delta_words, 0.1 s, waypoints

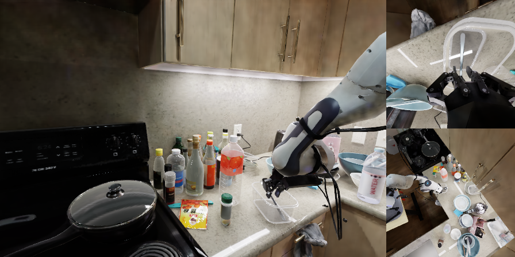R 349 428 723, -7 95 31, -98 0 -21, 37. Camera 490, 0 20 98, 100 -2 0

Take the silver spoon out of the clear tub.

R left 4 down 7 away 8 tipaway 0
